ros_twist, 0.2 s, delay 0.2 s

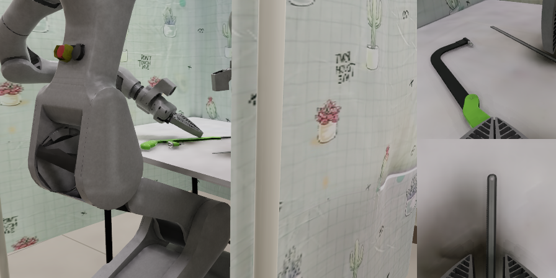R 388 -93 35, 0 0 -100, 58 82 0, 29. L 433 109 24, 29 -80 -52, -94 -34 -1, 0. Camera -610 -703 288, 79 58 -21, 59 -80 -1

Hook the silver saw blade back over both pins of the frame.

right_twist: {linear: {x: 0.018, y: -0.002, z: -0.027}, angular: {x: 0.01, y: 0.01, z: -0.01}}
right_gripper: {position: 0.023}
left_twist: {linear: {x: 0.000, y: 0.000, z: 0.000}, angular: {x: 0.00, y: 0.00, z: 0.00}}
left_gripper: {position: 0.000}
